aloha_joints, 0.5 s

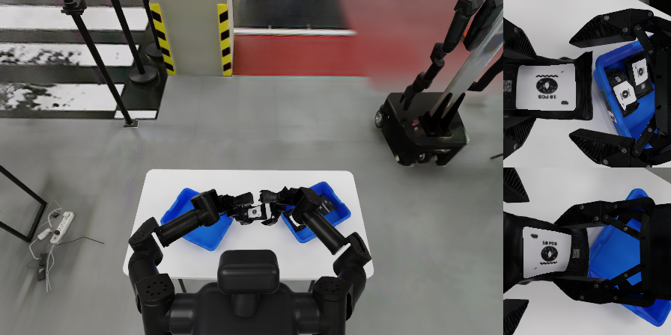R joints -45 -34 51 -86 4 21 67, 497 -56 145, 5 57 -82, 98 12 14, 103. L joints -57 31 -69 -95 19 47 -41, 495 -11 138, 17 -54 -83, -98 -12 -13, 65. Camera -120 -17 1431, 57 0 -82, 1 -100 0
[-0.994, 0.535, -1.212, -1.659, 0.326, 0.822, -0.711, 0.63, -0.793, -0.587, 0.898, -1.500, 0.064, 0.375, 1.164, 1.00]

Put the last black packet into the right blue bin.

[-0.994, 0.537, -1.211, -1.660, 0.326, 0.822, -0.710, 0.23, -0.793, -0.587, 0.898, -1.501, 0.064, 0.376, 1.163, 0.43]
